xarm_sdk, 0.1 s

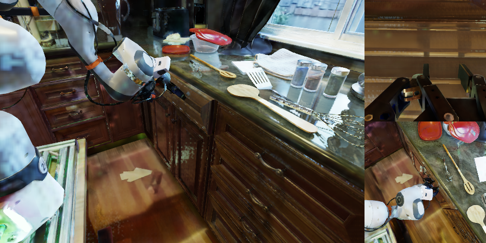R 517 375 -109, 69 7 -72, -13 99 -3, 40. Camera 220 -392 293, 31 78 -55, 93 -37 0
arm.set_servo_cartesian([517.3, 375.3, -108.6, -177.8, 43.9, -170.9])
arm.set_gripper_position(407)

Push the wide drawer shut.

arm.set_servo_cartesian([530.0, 388.4, -96.1, -180.1, 44.9, -171.0])
arm.set_gripper_position(403)
